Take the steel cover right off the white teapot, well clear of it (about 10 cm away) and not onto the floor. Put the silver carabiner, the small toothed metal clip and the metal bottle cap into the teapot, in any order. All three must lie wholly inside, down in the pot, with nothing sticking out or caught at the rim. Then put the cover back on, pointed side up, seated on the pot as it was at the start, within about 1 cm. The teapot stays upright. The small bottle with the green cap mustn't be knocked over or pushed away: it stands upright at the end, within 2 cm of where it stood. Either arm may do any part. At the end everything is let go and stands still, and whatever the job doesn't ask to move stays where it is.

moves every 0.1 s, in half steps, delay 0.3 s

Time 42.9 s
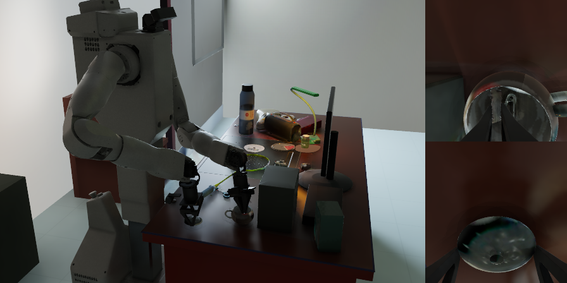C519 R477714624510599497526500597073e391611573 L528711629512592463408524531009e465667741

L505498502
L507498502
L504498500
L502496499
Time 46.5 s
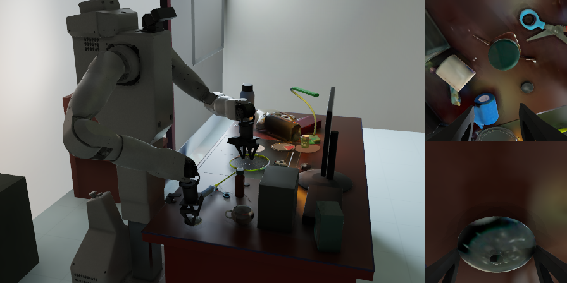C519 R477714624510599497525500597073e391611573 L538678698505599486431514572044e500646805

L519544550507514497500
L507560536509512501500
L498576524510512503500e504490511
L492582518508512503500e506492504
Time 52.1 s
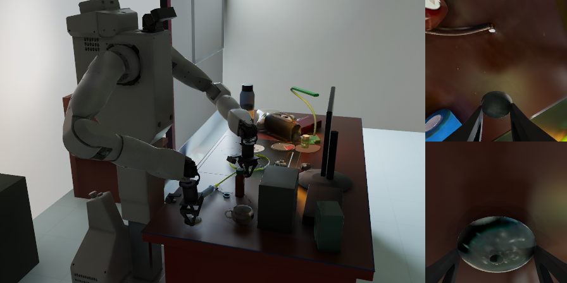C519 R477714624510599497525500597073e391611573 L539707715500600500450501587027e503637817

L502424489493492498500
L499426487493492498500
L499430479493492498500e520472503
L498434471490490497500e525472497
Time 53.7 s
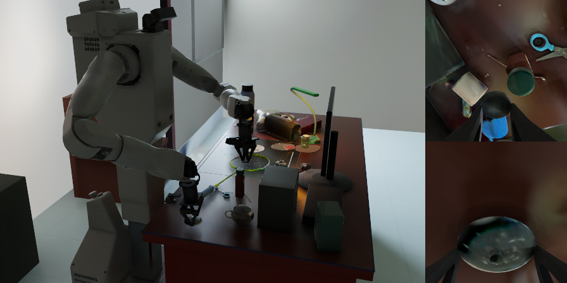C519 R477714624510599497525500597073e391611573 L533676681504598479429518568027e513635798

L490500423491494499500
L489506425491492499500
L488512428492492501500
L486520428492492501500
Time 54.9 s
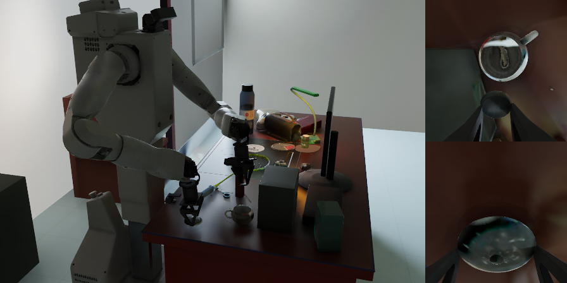C519 R477714624510599497525500597073e391611573 L528687641508593465418527551027e501651765

L488528479
L495522474496498501500
L494520472496496501500e463520471
L493522481e461522476
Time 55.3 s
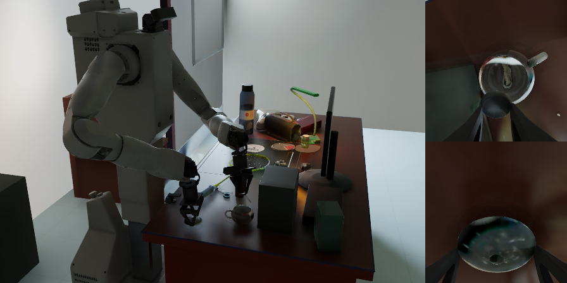C519 R477714624510599497525500597073e391611573 L527693635509592463416527548027e494657759

L486528486
L486522492
L499516496
L500512496e477512491
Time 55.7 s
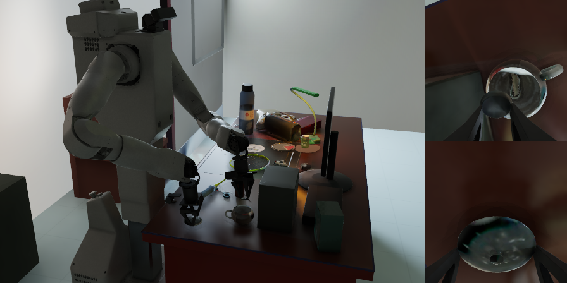C519 R477714624510599497525500597073e391611573 L527696631509592461415528545027e489659755

L500512496498500501500e475514490
L493512492
L490514495
L497514497
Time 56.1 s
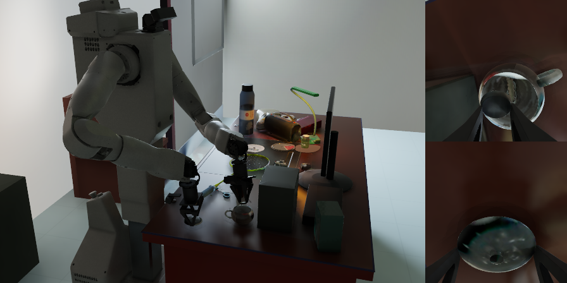C519 R477714624510599497525500597073e391611573 L528698630510591461415529545027e486660753

L498512494
L497508497e482508492
L497502497e483508494
L495500498
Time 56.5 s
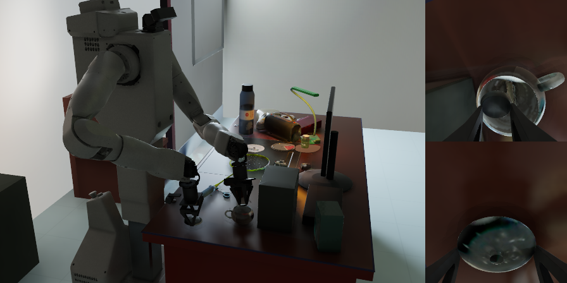C519 R477714624510599497525500597073e391611573 L527701630509592461415528545027e484662752

L496500500
hold
hold
L501510497
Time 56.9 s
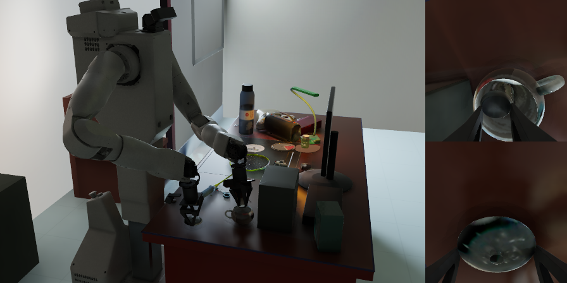C519 R477714624510599497525500597073e391611573 L526702630509592461415528545027e482663751

L499520498
L499522498
L497518499
L497516499e481508494
L497514497e478510493
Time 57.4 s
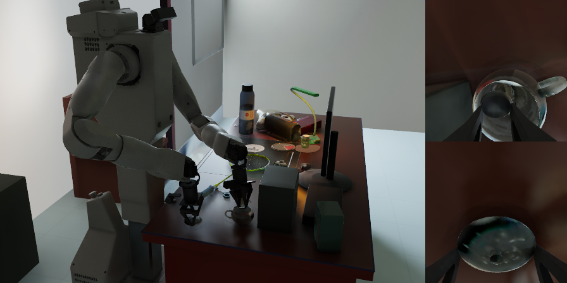C519 R477714624510599497525500597073e391611573 L526705630509592461415528546027e481663751

L495518498
L495518498
L497514499
L499506498500498500514
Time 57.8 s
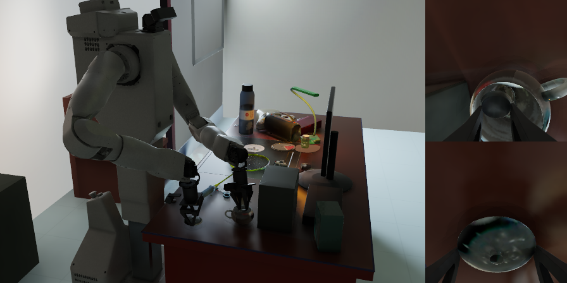C519 R477714624510599497525500597073e391611573 L526707629509592461415527545027e479664750

L499502498499498498507
hold
hold
hold
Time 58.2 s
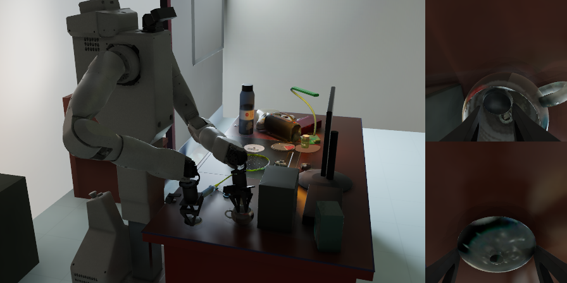C519 R477714624510599497525500597073e391611573 L526709629509591461415528545036e478664750

hold
hold
hold
hold
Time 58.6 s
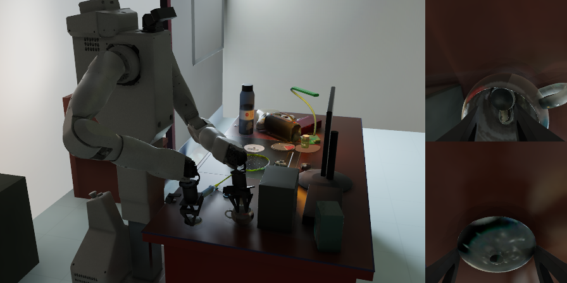C519 R477714624510599497525500597073e391611573 L526709629509591461415528545035e478664750

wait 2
L500474500
L500450500
L496434512493502498500
L497432525488502496500
L488448547484500497500
L482466560481498496500e457532572
R509478501 L474478566481500496500e444534577
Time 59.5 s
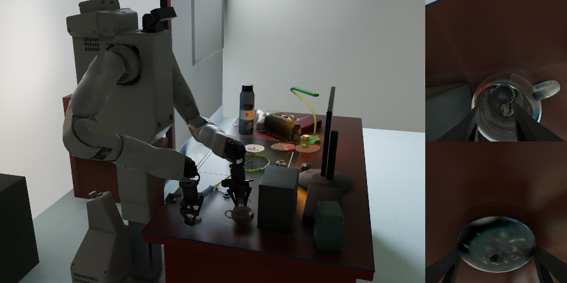C519 R477714624510599497525500597073e391611573 L525697630511589456416532544035e477665754

R518456502 L467484566482502498500
R533444507 L465486567485502499500
R551436504 L470482567487500499500
R555442505 L473488570490500497500
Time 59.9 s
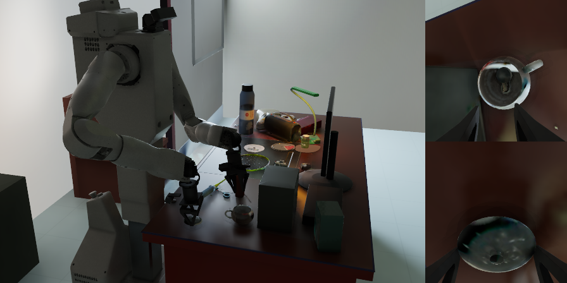C519 R477712626509600498525500597073e392611573 L521690641513583445417539539035e471670767

R556450511 L472492568493500498500
R562458517 L471500569
R568464517 L471502571498502501500
R573476513 L471500571
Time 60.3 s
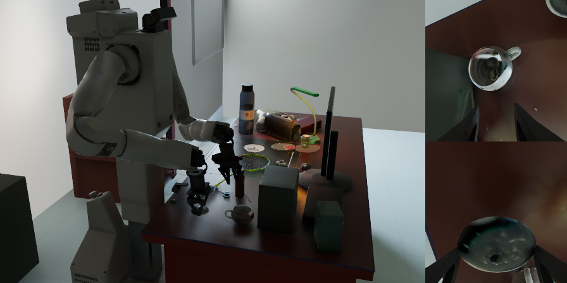C519 R487701626509600497526500597073e397610572 L516687654515578439417544535035e464672782

R574486515 L472502573
R575494517 L469504572505500502500
R575496518 L471506571510500503500
R575496518 L473504570514500503500
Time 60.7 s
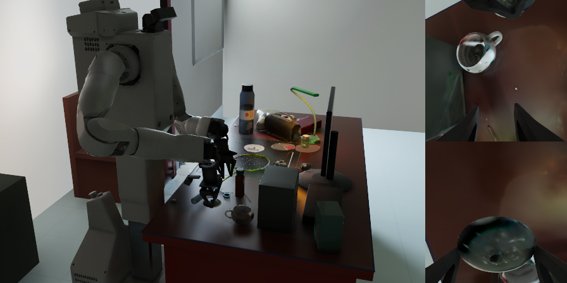C519 R500696629510599497526500597073e407612574 L511686667515577438417544535035e458672795

R577496516 L476500571516500503500
R547496510 L487500544509500501500e488494526
R533498509 L491500531509502501500e488498513
R529500504 L482502526510502505500
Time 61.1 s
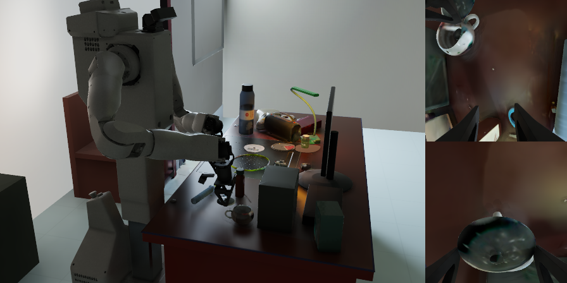C519 R514696632510599497526500597073e417615578 L505687680513582444416539538035e455670805

R536502504 L481502529510502505500
R536500510 L489498532511500502500
R526506507e531494508 L491500531511500502500
R517512504e523492504 L490500525509500501500e489500506
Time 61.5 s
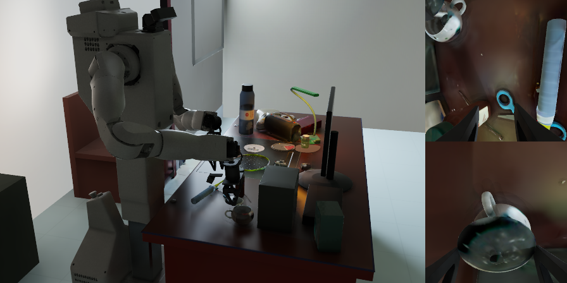C519 R520697632510599497526500597073e424616580 L503687686511585449416535541035e455668810

R510506498 L499496513e479506495
R510502498 L494498507503500501500
R506506500 L488500507
R504510500 L492498512503502501500
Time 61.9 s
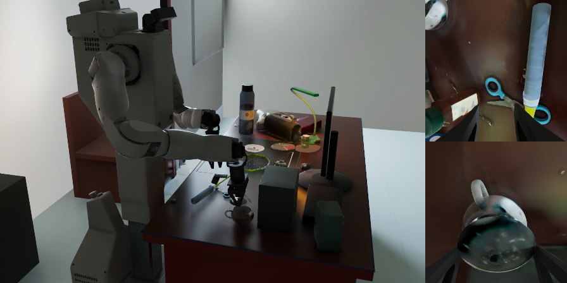C519 R523698633510599497525501597073e428616581 L503687692513589456415533542035e455667812

R504510500e513490501 L495500515505502502500e486504497
R503512501e513490501 L495502515507502502500e483506494
R506510498 L493500509
R515500499 L490498508503500501500
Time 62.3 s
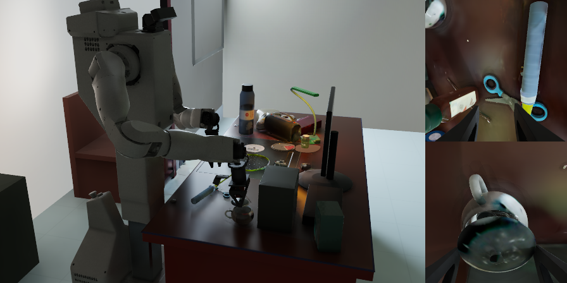C519 R524700634510599497525500597073e429616582 L501687694510590458415530544035e453668812

R513504499 L492498512505500502500
R506504500 L497500510
L497500503
hold
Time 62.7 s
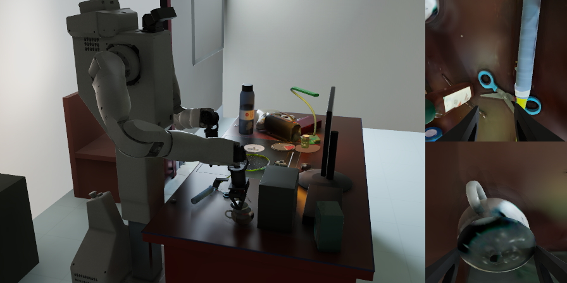C519 R524702634509600497525501597073e430616582 L500687696509591460415528544035e451668811

hold
R505504496
R508506493
R509508490
R507510495
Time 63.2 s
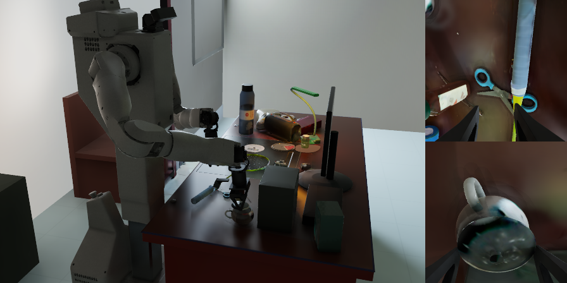C519 R525703633510599497525500597073e431616583 L499687696509592461415528545035e451668812

R503512497
R500510500
R500506500
R498504501
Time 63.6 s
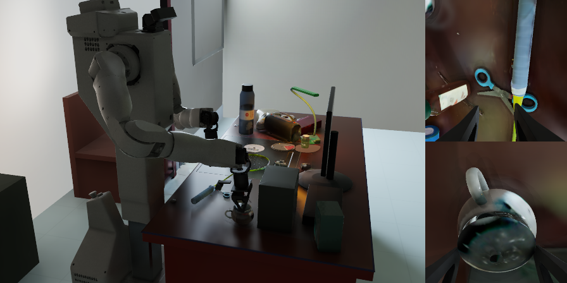C519 R527704632511599497526501597073e431617583 L499687696509591461415528545035e452668812

hold
hold
hold
R495504504
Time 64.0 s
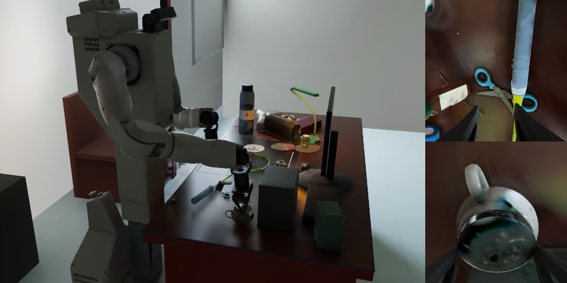C519 R527705631510599497526501597073e431617583 L499687696509592461415528545035e452668812

R492506507
R495504504
R496502501
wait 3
R500500500500502500518
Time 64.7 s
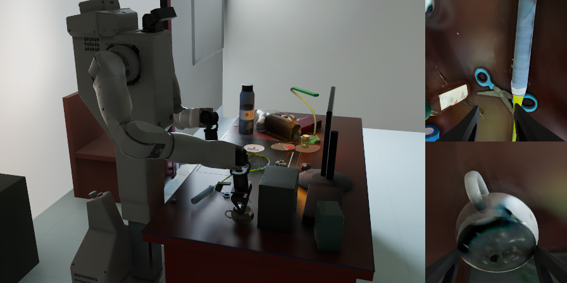C519 R526706632510599497525501597073e431617583 L499687696509592461415528545035e452668812

R500500500500502500518
R500500500500500500511
hold
hold
hold
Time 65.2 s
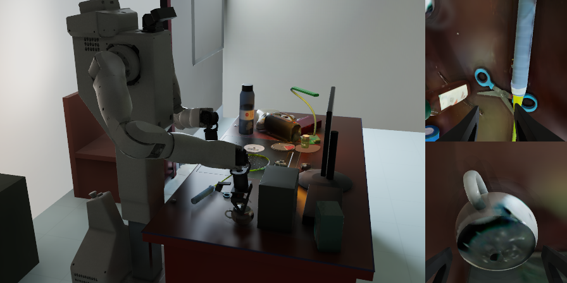C519 R527705632510599497526501597089e431617583 L499687696509592461415528545035e452668812

R500484500
R500466500
R496450500
R496438491502500495500
R490434485504500488500
R480440482503500486500
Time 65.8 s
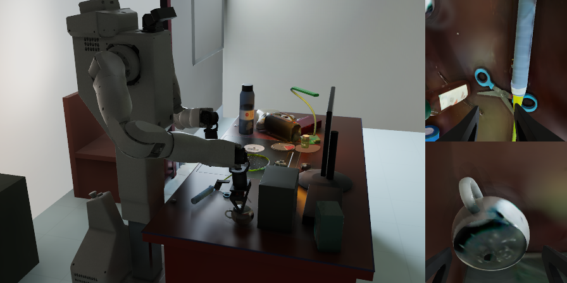C519 R525702634509600498525500597089e430616582 L499687696509592461415528545035e452668812

R474446482503502486500
R474446482505502485500
R482468487503500490500
R491490488
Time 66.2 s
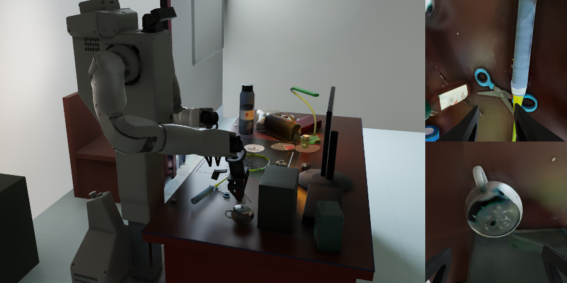C519 R523688632518598500525495597089e423611577 L499687696509592461415528545035e452668812

R502500495
hold
hold
hold
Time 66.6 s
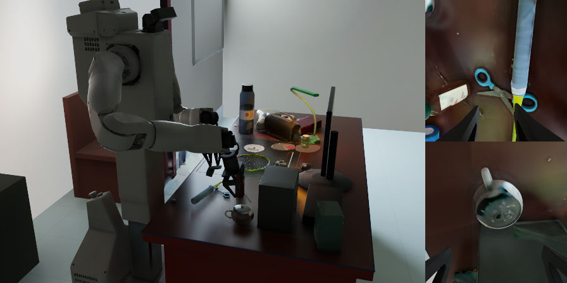C519 R520685631522597502524492597089e418608575 L499687696509592461415528545035e452668812

hold
hold
hold
hold
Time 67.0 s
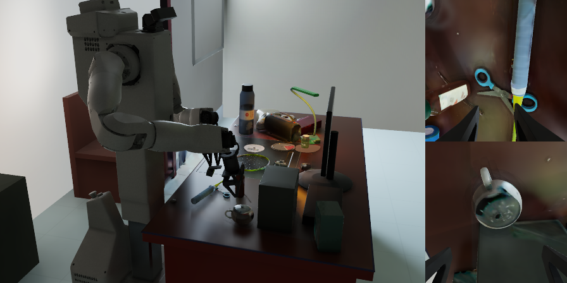C519 R521685631522597502524492597089e418608575 L499687696509592461415528545035e452668812

hold
hold
hold
hold
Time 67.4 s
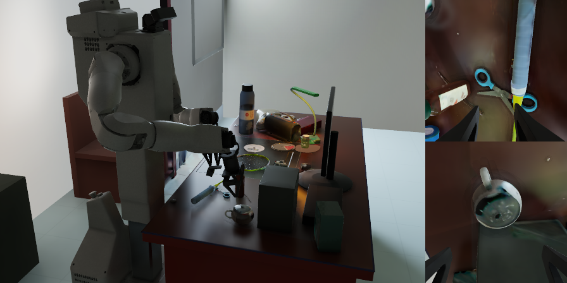C519 R521685631522597502524492597089e418608575 L499687696509592461415528545035e452668812

hold
hold
hold
hold
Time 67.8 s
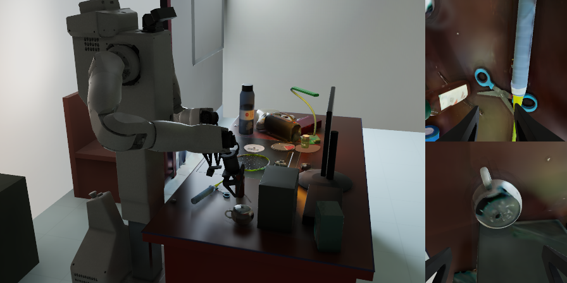C519 R521685631522597502524492597089e418608575 L499687696509592461415528545035e452668812

done
